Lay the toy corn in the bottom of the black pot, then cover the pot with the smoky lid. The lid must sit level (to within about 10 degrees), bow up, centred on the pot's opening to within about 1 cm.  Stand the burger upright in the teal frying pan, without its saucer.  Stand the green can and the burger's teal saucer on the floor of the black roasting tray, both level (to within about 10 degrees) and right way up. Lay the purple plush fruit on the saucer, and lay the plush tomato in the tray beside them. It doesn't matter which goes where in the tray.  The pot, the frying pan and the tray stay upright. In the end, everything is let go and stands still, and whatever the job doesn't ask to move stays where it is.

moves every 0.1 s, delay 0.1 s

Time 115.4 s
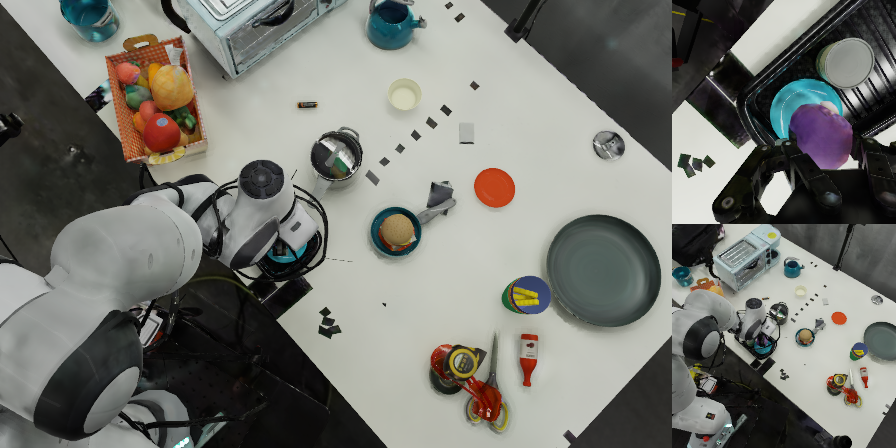C576 R473782313499600498495502600052e429629254

R500513492
R500511492
R499510492
R499510492
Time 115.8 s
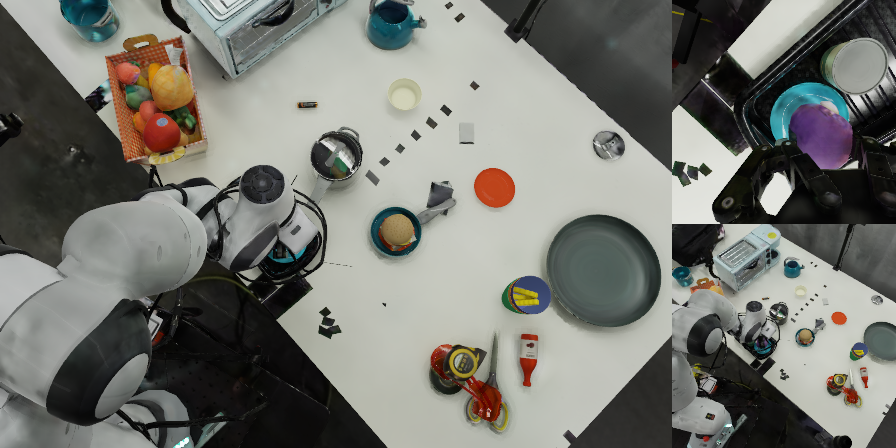C576 R473786313499600498495502600052e430631257

R499510492
R500507492
R501504492
R501502493
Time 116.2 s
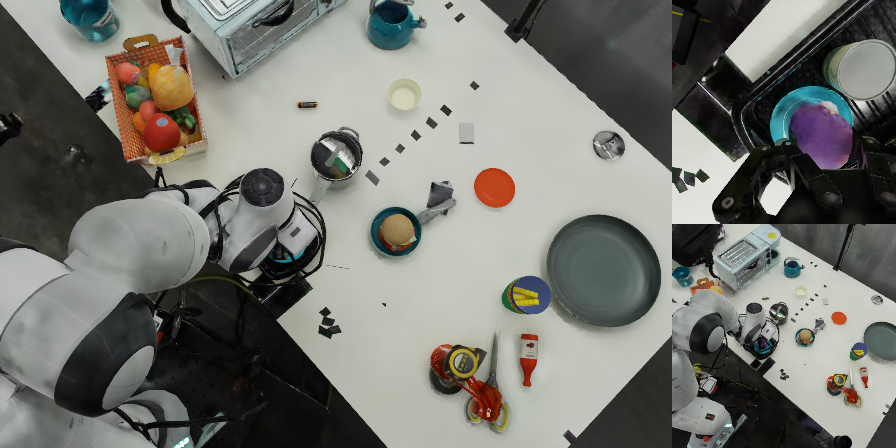C576 R472789312499600498495502600052e431632258

R501501493
R500500493
R499500494
R498499496
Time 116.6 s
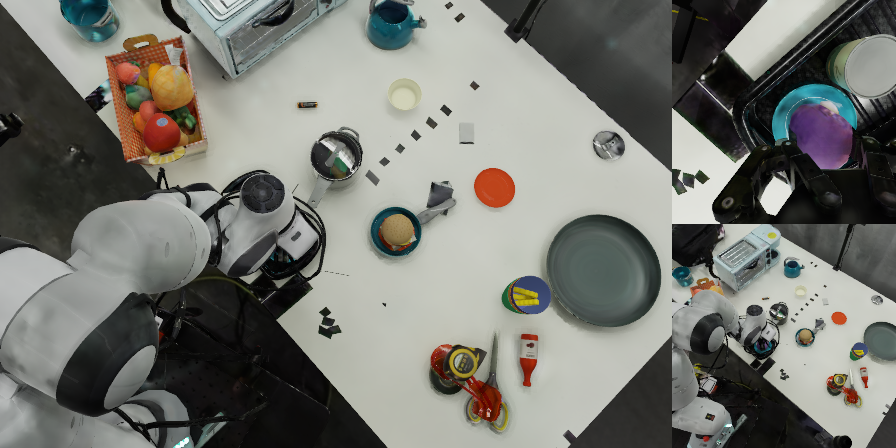C576 R473790311500600500495500600052e431633258

R498498497
R498497498
R498497499
R499497500
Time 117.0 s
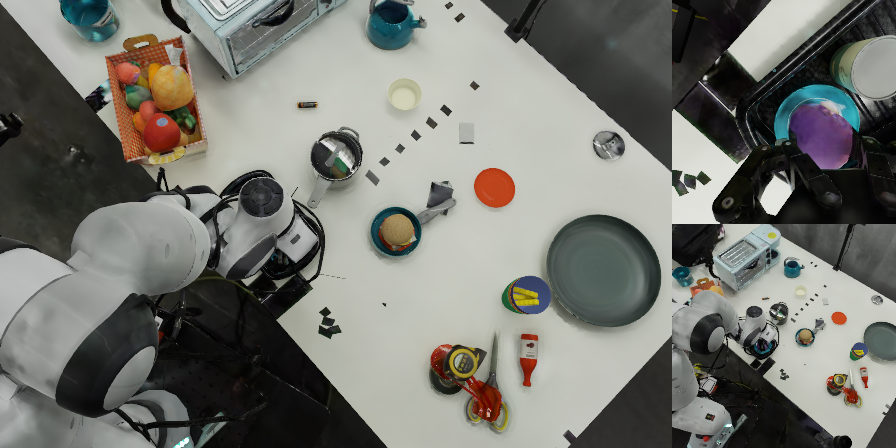C576 R473790310500600500495500600052e431632258

R499498500
hold
hold
hold
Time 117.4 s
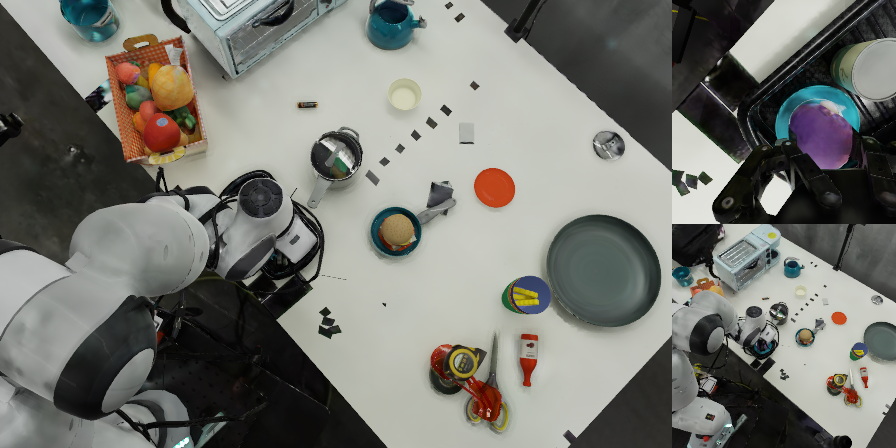C576 R472789310500600500495500600052e431632258

hold
R500500501499500500535
R500500500499500500535
R500500500499500500535
R500500500499500500528
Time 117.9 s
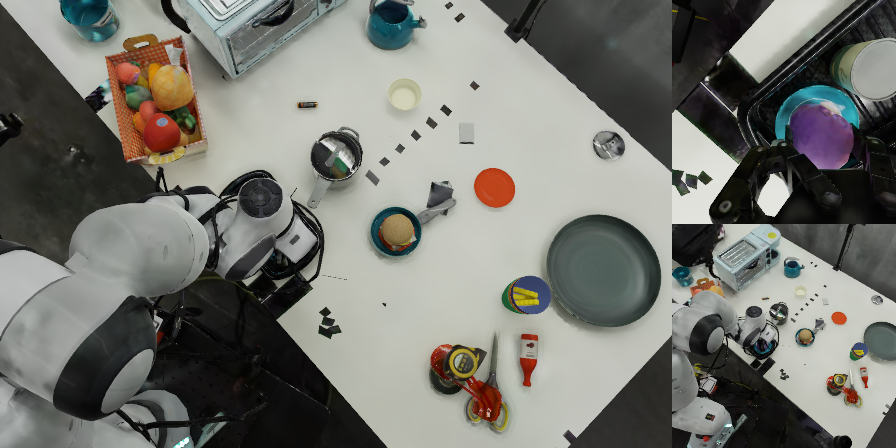C576 R472789310500600500495500600067e431632258

R500500500499500500520
R500500500499500500511
hold
hold
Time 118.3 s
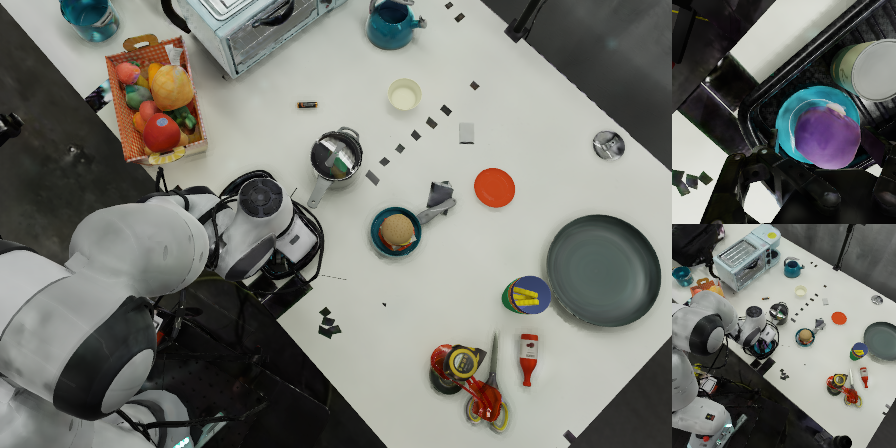C576 R472789310500600500495500600087e431632258

hold
R501500501
R502500501
hold
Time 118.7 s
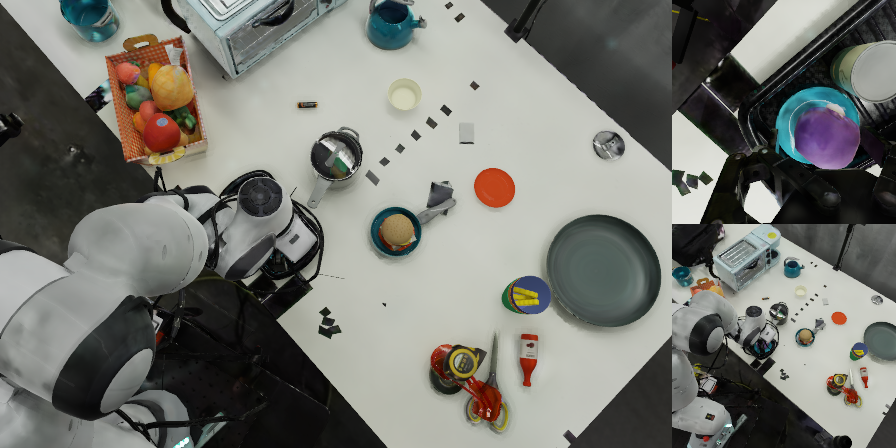C576 R472789310500600500495500600087e431632258

hold
hold
R499484501
R498468502
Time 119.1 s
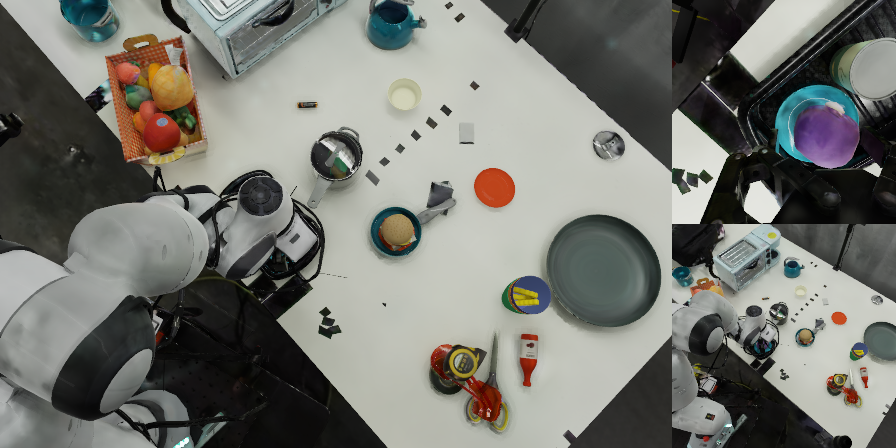C576 R472789310500600499495501600087e430631257

R490454508501493500500
R482447514501486501500
R473452519502480501500
R467461521501477501500
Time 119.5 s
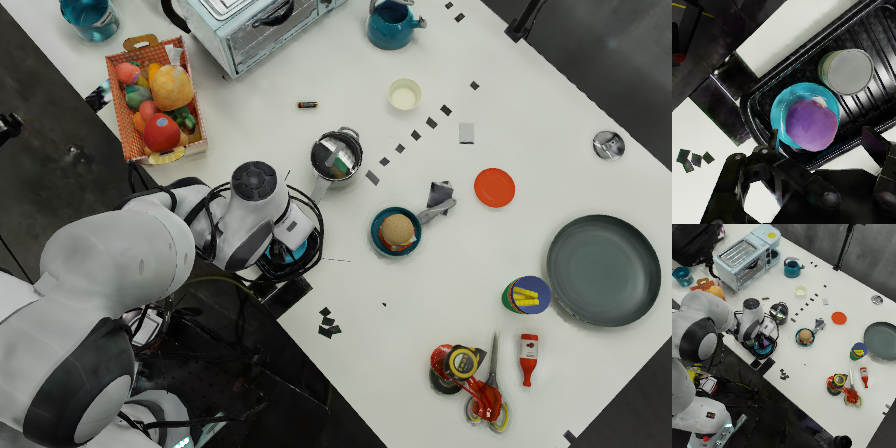C576 R470778314500600499487501599087e427627251

R473475516501481501500
R471484518501479501500
R470488521500477500500
R476492518500480500500
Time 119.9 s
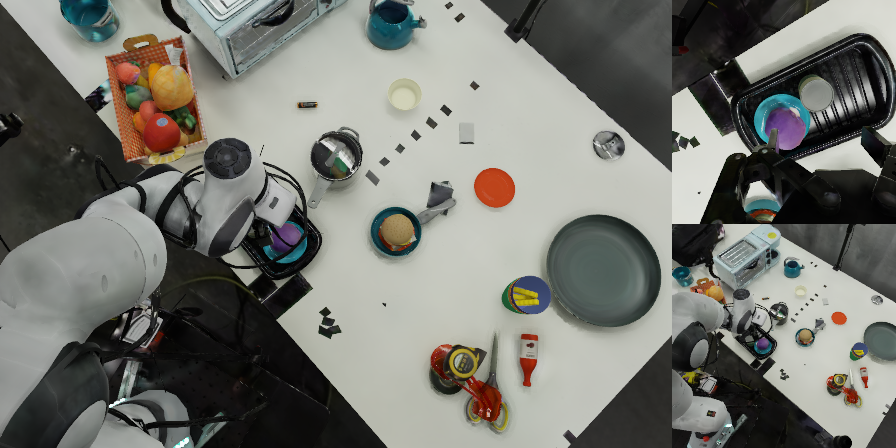C576 R462769320500600500469500595087e423624245

R472491522500479500500
R470490525500477501500
R475492521501481501500
R473490524501479501500
